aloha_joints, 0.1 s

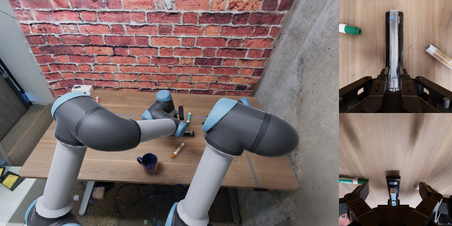R joints -209 -60 96 -104 -56 54, 607 -278 72, -1 64 -77, -100 0 1, 85. L joints -217 -54 92 -137 -102 52, 609 -99 49, 0 -26 -97, -100 0 1, 14. Camera -77 -48 904, 70 -1 -72, 2 -100 3
[-3.783, -0.939, 1.599, -2.385, -1.782, 0.911, 0.17, -3.653, -1.040, 1.682, -1.823, -0.981, 0.938, 1.00]

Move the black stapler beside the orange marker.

[-3.782, -0.924, 1.606, -2.407, -1.781, 0.911, 0.00, -3.653, -1.040, 1.682, -1.823, -0.981, 0.938, 1.00]
